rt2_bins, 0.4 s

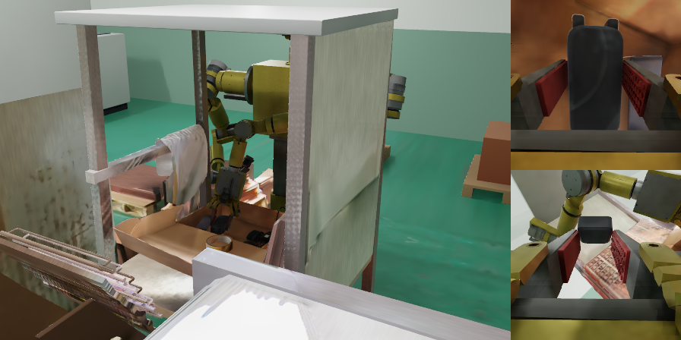R 265 -70 199, 59 64 49, 70 -11 -71, 32. L 547 -29 70, 24 -14 -96, 22 -96 20, 51. Camera 1910 835 863, -83 -44 -34, -47 88 0

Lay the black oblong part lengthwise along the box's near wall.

0 128 128 128 128 128 128 255 109 131 128 122 131 64 226
